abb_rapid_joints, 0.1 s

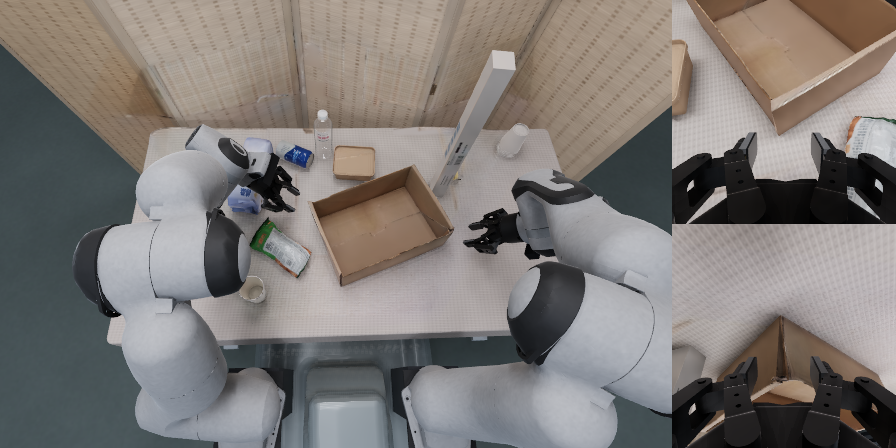R joints 0 2 -31 -145 47 128 6, 408 -371 132, 19 54 -82, -89 44 8, 48. L joints -5 22 9 -119 -48 116 93, 530 144 124, -15 -64 -75, -97 23 0, 48. Camera 45 13 1062, 40 0 -92, -1 -100 -1
T_ROB_R: MoveAbsJ [0.1,1.6,-30.6,-145.1,46.7,128.2,6.5], vmax, fine, tool0;
T_ROB_R: g_MoveTo 48.0;
T_ROB_L: MoveAbsJ [-4.9,21.7,8.6,-119.0,-48.4,116.0,93.2], vmax, fine, tool0;
T_ROB_L: g_MoveTo 48.0;

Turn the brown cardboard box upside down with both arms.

T_ROB_R: MoveAbsJ [2.3,8.4,-27.2,-144.9,55.9,132.2,1.0], vmax, fine, tool0;
T_ROB_L: MoveAbsJ [-6.6,25.2,5.9,-120.4,-52.3,121.6,95.3], vmax, fine, tool0;
